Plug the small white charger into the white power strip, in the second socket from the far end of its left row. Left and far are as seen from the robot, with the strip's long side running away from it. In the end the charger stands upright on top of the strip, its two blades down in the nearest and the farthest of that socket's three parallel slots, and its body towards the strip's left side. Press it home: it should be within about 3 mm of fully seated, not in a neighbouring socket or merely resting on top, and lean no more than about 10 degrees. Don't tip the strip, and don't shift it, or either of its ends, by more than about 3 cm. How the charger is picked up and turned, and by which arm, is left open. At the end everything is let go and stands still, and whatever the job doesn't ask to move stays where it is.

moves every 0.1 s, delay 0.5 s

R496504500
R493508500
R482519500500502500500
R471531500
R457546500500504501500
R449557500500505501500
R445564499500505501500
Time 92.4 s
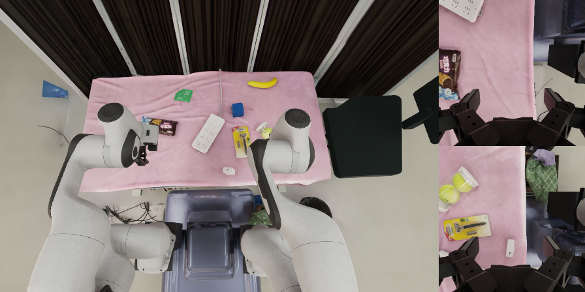C570 R552723322501600499500499400085e550636204 L427722326502600500501500400085e425636208

R445567499499506500500
R449570499499506501500
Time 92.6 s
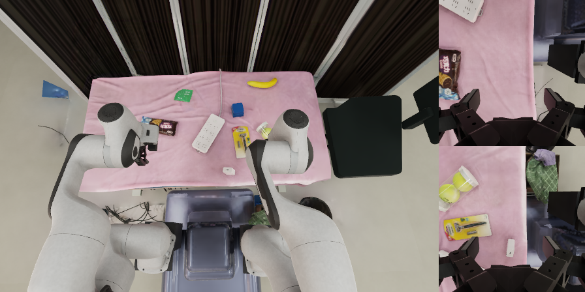C570 R551724322501600499499499400085e550636205 L427722326502600500501500400085e425636208

R452571499499506501500
R459570499499506501500
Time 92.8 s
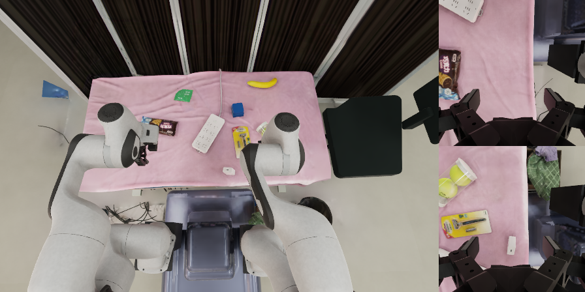C570 R545730322501600500498500400085e550636206 L427722326502600500501500400085e425636208

R466568499498506501500
R474559499498505501500
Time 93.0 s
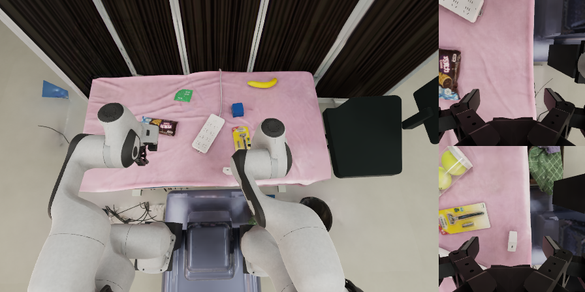C570 R537738322501600501496501400085e550634210 L427722326502600500501500400085e425636208

R481552500498505502500
R487539500498504501500
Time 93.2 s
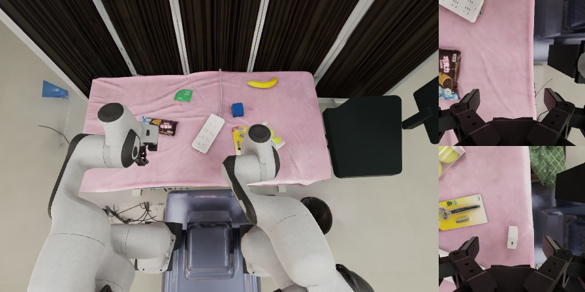C570 R529747322501600501494501400085e549632216 L427722326502600500501500400085e425636208

R492529500499503501500
R495518500
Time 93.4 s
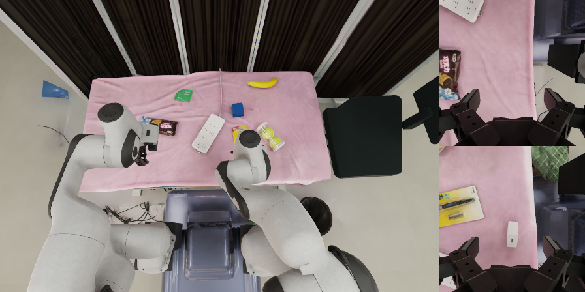C570 R523757322501600502492502400085e547630224 L427722326502600500501500400085e425636208

R497510501
R498505501
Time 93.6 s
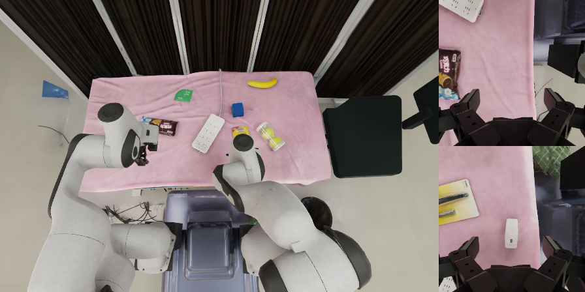C570 R520765321501600501490501400085e546629233 L427722326502600500501500400085e425636208

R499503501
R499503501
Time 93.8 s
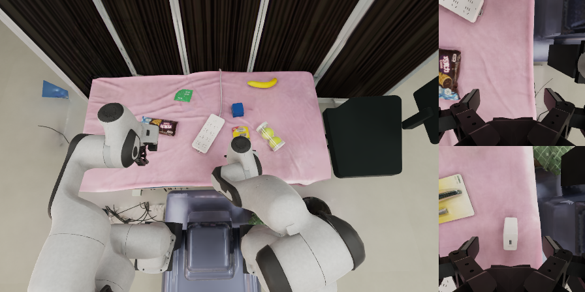C570 R518770321500600500489500401085e545629240 L427722326502600500501500400085e425636208

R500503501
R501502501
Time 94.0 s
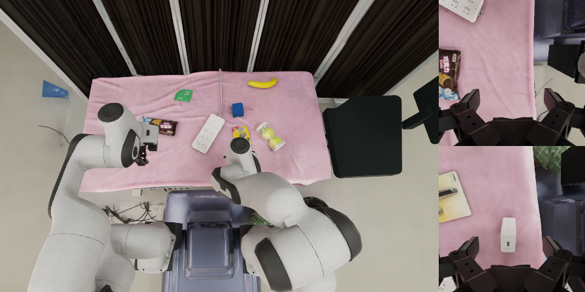C570 R518773321500600500488500401085e544629243 L427722326502600500501500400085e425636208

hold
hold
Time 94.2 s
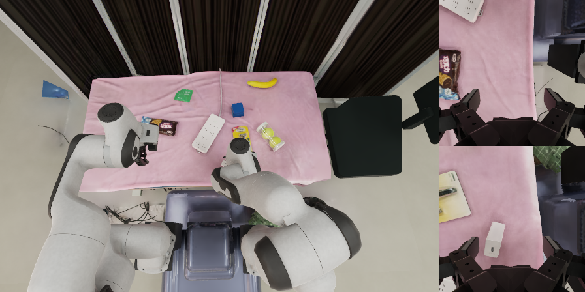C570 R517773321499600500488500401085e544629243 L427722326502600500501500400085e425636208

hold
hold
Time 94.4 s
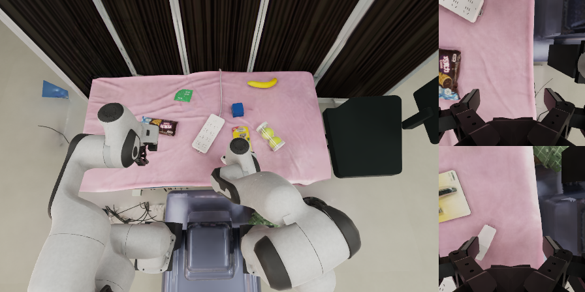C570 R517773321500600500487500401085e544629244 L427722326502600500501500400085e425636208

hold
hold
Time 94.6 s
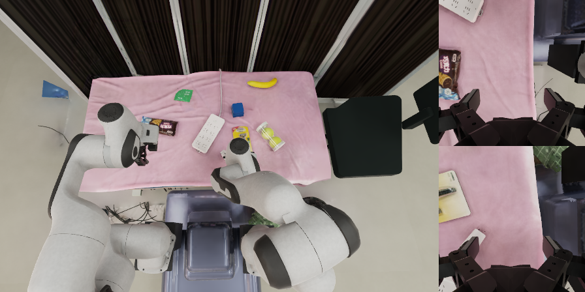C570 R517774321500600500487500401085e544629244 L427722326502600500501500400085e425636208

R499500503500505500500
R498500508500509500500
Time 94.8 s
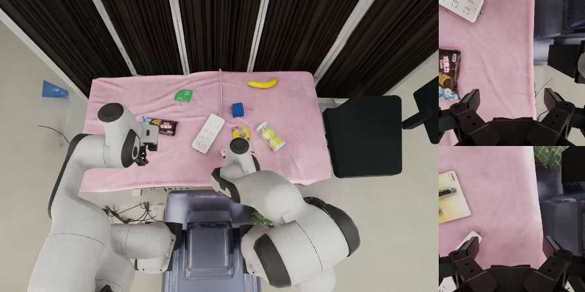C570 R517774321500600500487500401085e544629245 L427722326502600500501500400085e425636208

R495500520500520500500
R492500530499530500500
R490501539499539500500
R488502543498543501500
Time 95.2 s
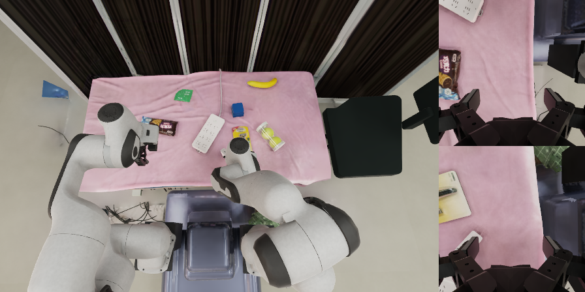C570 R517774322500600500487500401085e544629245 L427722326502600500501500400085e425636208

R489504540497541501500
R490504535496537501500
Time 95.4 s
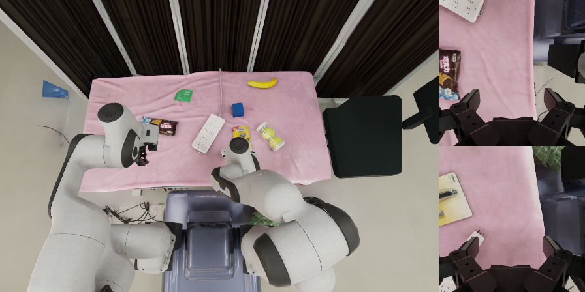C570 R517774323500600501481501402085e544629245 L427722326502600500501500400085e425636208

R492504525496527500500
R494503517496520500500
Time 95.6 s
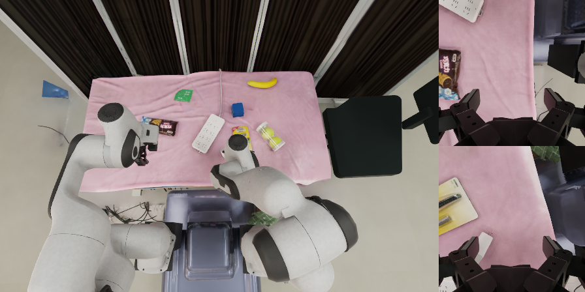C570 R516773327500600502466502406085e543629248 L427722326502600500501500400085e425636208

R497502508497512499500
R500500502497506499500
